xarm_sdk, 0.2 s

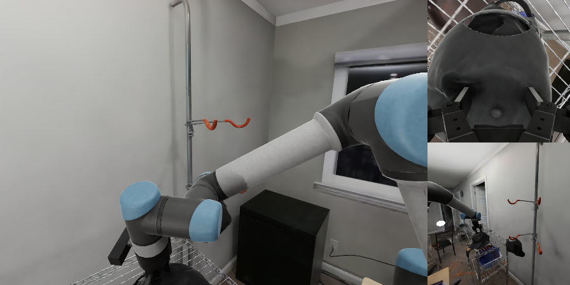R 477 402 124, 19 -25 -95, 58 -75 31, 60. Camera 59 636 576, 70 -69 -18, -70 -71 1
arm.set_servo_cartesian([477.4, 402.4, 123.6, 161.9, 0.1, 37.5])
arm.set_gripper_position(600)

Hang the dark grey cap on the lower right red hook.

arm.set_servo_cartesian([477.4, 400.5, 118.0, 161.9, 0.6, 37.4])
